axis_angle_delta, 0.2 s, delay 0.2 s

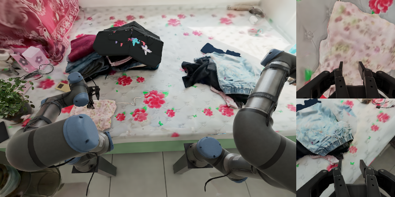R 297 -811 401, 31 -30 -90, -70 -72 0, 43. L 354 364 95, 0 0 -100, -97 -24 0, 38. Camera -186 -26 992, 55 -2 -84, -4 -100 0

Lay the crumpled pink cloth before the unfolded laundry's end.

right position: 0.0 0.0 0.0; gripper: 4.3
left position: 0.1 0.2 -0.9; rotation: 0.29 -0.82 0.49 0.2; gripper: 3.9
